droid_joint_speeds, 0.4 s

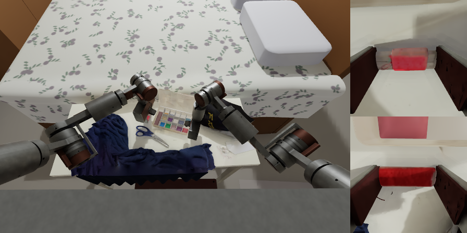R joints 138 -94 -132 -57 28 97 -36, 448 -98 15, 0 0 -100, 96 -28 0, 50. L joints -124 -97 146 -58 -24 85 58, 542 156 16, 0 0 -100, -95 32 0, 50. Torso joints 112. Base. Head 0 60. Camera 66 0 827, 51 0 -86, 0 -100 0

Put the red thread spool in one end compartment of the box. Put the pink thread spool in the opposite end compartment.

[0.00, 0.00, 0.00, -0.05, 0.00, 0.06, 0.00, 0.90, -0.01, 0.00, 0.00, -0.06, 0.00, 0.06, 0.00, 0.90, 0.000, 0.000, 0.000, 0.000, 0.00, 0.00]
